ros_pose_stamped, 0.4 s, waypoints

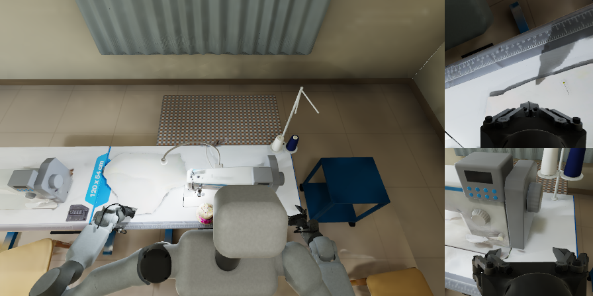R 286 -334 177, 76 21 -62, 26 -96 -1, 89. L 337 475 44, 42 -18 -89, 38 93 -1, 2. Camera -116 31 1414, 53 -3 -85, -2 -100 2
right_pose: {position: {x: 0.2859, y: -0.3340, z: 0.1767}, orientation: {x: -0.892, y: -0.118, z: -0.432, w: 0.062}}
right_gripper: {position: 0.0894}
left_pose: {position: {x: 0.3370, y: 0.4751, z: 0.0439}, orientation: {x: 0.185, y: 0.954, z: -0.051, w: 0.229}}
left_gripper: {position: 0.0016}

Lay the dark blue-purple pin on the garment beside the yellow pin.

left_pose: {position: {x: 0.3394, y: 0.4910, z: 0.0379}, orientation: {x: 0.082, y: 0.969, z: -0.025, w: 0.233}}
left_gripper: {position: 0.0000}
